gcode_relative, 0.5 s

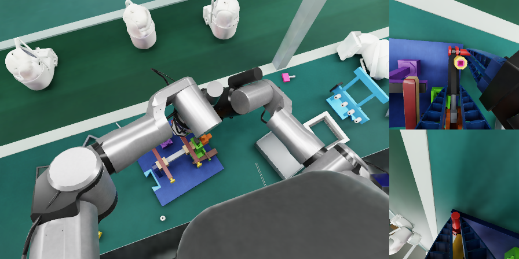R 487 -90 34, 37 49 -79, -85 -16 -50, 12. L 421 -65 93, 23 -3 -97, 30 -95 10, 20. Camera 144 23 878, 31 -11 -94, -33 -95 0

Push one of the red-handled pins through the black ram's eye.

T1 G91 G1 X-1.1 Y5.2 Z-0.6 A-0.1 B-0.4 C0.1 S0.0
T2 G91 G1 X0.0 Y0.0 Z0.0 A0.0 B0.0 C0.0 S0.0
